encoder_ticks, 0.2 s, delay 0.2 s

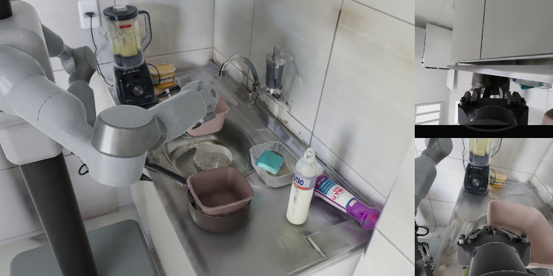R joints 23 26 -72 106 49 -7 -40, 441 -33 178, 9 79 -61, 98 3 19, 4. L joints 24 -58 84 -100 148 27 43, 301 -148 46, 60 -79 -10, 79 61 -9, 47. Camera 112 -1018 838, 32 74 -59, 92 -40 0
2310,2347,1227,3254,2608,1973,1593,4,2316,1383,3005,905,3738,2356,2538,47

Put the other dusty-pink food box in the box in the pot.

2323,2242,1220,3257,2585,2027,1514,0,2316,1383,3005,905,3738,2356,2538,48
